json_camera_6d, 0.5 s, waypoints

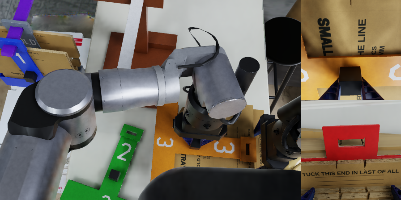R 278 140 792, -7 35 93, -11 93 -36, 95. L 116 110 767, 0 48 88, 100 8 -5, 26. Camera 891, 0 -36 -93
{"right": {"position": [0.278, 0.140, 0.792], "rotation": [0.991, 0.127, 0.027, -0.109, 0.927, -0.360], "gripper": 0.095}, "left": {"position": [0.116, 0.110, 0.767], "rotation": [0.094, -0.873, 0.479, 0.996, 0.081, -0.048], "gripper": 0.026}}

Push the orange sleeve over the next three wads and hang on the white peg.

{"right": {"position": [0.258, 0.137, 0.789], "rotation": [0.990, 0.129, 0.060, -0.100, 0.928, -0.359], "gripper": 0.095}, "left": {"position": [0.122, 0.111, 0.764], "rotation": [0.095, -0.869, 0.485, 0.995, 0.076, -0.060], "gripper": 0.008}}
